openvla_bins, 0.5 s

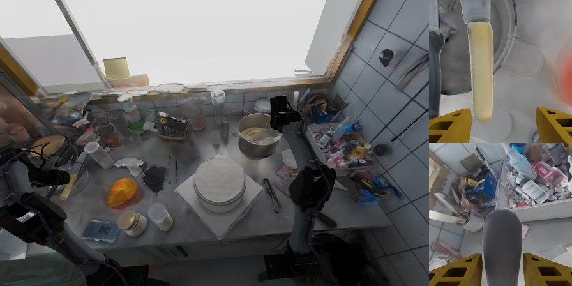R 387 -89 820, 78 -5 63, 20 97 -16, 28. L -690 173 810, 0 39 92, 99 -12 5, 47. Camera 880, -3 -65 -76

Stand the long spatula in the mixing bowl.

124 133 136 128 128 129 0 128 128 128 128 128 128 131
